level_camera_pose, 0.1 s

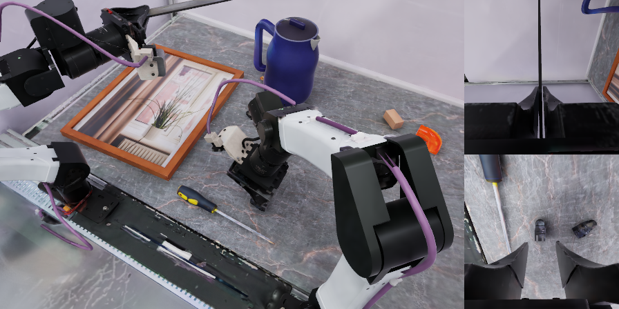R 63 660 418, -29 94 15, 48 0 88, 43. L -168 373 648, 72 1 69, 0 100 -1, 5. Camera 716, 0 78 62, 100 0 0
R516665354471594515548500588043 L458593412572501569500600499005

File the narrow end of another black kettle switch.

R515667354471595515548501588044 L458593412572501569500600499000
